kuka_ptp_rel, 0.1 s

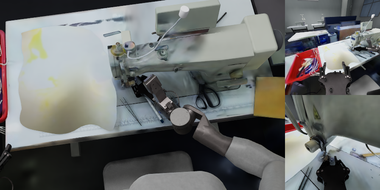R joints 15 30 -56 -96 32 10 -18, 476 14 25, 78 53 -34, 56 -83 -1, 19. L joints 50 16 -70 -123 -39 20 -66, 260 440 240, 89 -36 -27, -37 -93 -1, 70. Camera 110 39 1057, 28 -4 -96, -15 -99 0

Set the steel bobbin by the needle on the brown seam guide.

R: PTP_REL {A1 0.09, A2 0.01, A3 -0.08, A4 0.11, A5 -0.05, A6 -0.07, A7 0.16}
R: GRIP(7.6)
